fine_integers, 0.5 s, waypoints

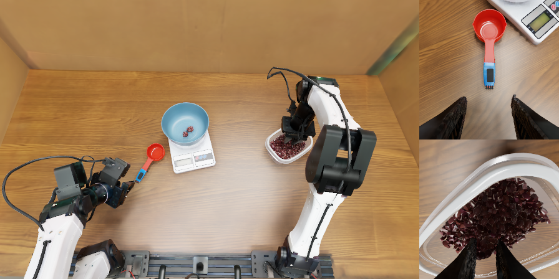R 385 -307 74, -15 2 -99, -14 -99 0, 18. L 231 242 86, 55 -31 -77, -48 -88 0, 50. Camera 13 -18 799, 46 -1 -89, 0 -100 1
38458,-30729,7433,-31115,2130,2376,1775,23096,24168,8648,27211,-6937,9698,5049

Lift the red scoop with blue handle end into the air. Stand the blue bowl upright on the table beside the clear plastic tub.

38622,-30909,7776,-31131,2422,2152,2986,23093,24174,8647,27212,-6919,9702,4982
